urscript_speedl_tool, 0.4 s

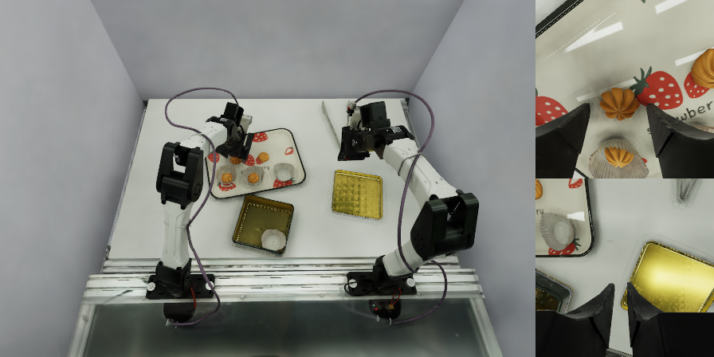R 241 785 538, -27 82 51, 96 21 17, 14. L -122 928 634, 10 93 36, 96 1 -29, 62. Camera 952, 0 86 50, 100 0 0

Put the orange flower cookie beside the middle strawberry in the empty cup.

speedl(in_tool([0.000, 0.000, 0.000, 0.00, 0.00, 0.00]), a=5) # right
rq_move(210) # right
speedl(in_tool([-0.002, 0.000, 0.011, 0.00, 0.00, 0.00]), a=5) # left
rq_move(64) # left
